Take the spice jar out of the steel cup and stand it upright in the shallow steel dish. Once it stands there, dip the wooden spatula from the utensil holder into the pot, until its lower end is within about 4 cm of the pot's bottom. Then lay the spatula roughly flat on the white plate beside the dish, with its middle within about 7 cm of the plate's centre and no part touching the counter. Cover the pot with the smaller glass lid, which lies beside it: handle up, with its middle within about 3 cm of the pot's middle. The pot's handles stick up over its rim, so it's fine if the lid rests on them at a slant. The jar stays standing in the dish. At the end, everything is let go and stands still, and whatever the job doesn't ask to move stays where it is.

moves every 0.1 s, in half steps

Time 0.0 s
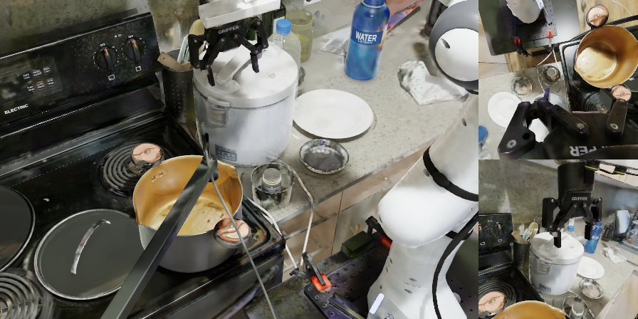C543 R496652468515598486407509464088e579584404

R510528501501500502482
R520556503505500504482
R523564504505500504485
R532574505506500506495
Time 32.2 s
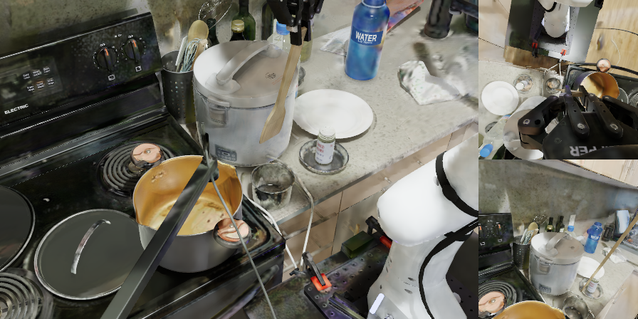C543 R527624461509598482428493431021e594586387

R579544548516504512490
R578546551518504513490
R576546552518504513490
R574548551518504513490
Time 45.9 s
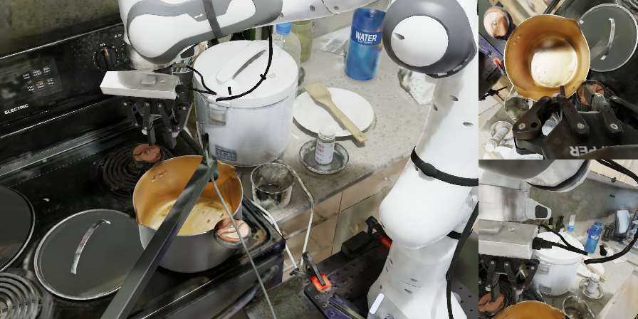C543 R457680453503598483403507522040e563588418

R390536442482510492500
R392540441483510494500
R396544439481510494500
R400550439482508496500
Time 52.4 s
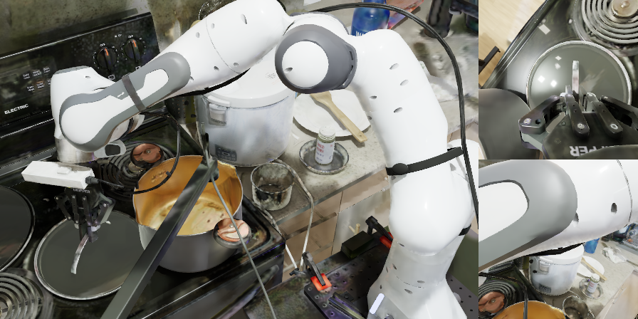C543 R418721426500591458406514531015e529615438

R499504503503500501483
R502504504502500499488
R502504504502500499489
R502504504502500499489
R502504504
R502504504
R502504504
R502504504
R504504503
R502504504
R502504504
R504504503
R502504504
R502504504
R504504503
R504504503
R501496502501500506490
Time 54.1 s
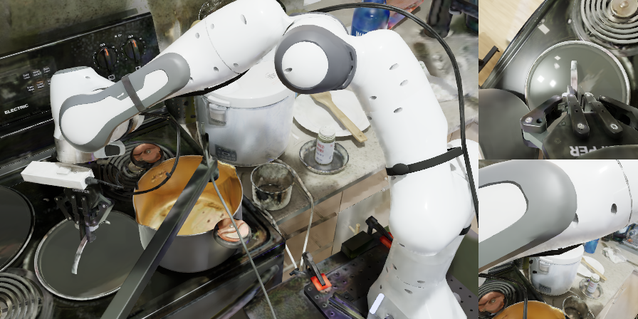C543 R418721426499591458406514531012e529615438

R501486502499500514490
R493458499496500523490
R487430498495500528490
R468388495497500520490
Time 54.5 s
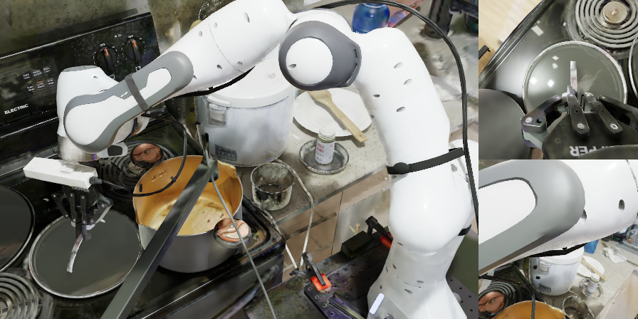C543 R415720427491591458405505530012e530613437

R450352493499502510490
R436326487501502502490
R448356485
R443356488501502493490
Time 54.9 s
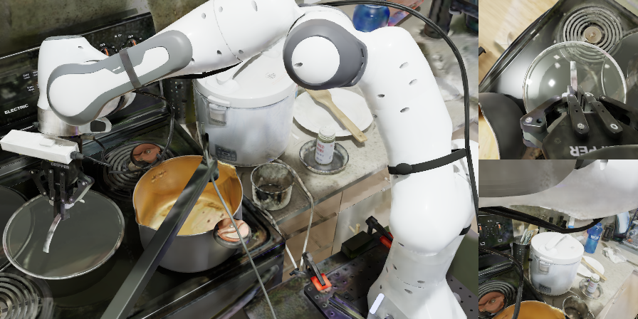C543 R408701425488591459404501529011e530611435

R457368496503504489490
R463364504503504489490
R488376511504506491490
R512390518503506494490
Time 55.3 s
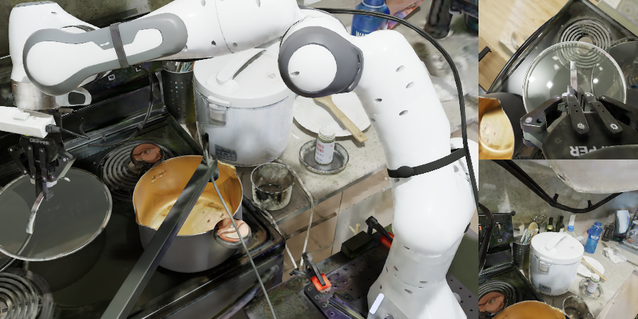C543 R404685424492592462404503529011e529612432

R548418524503506494490
R576434527503506494490
R600444525503504496490
R616452520
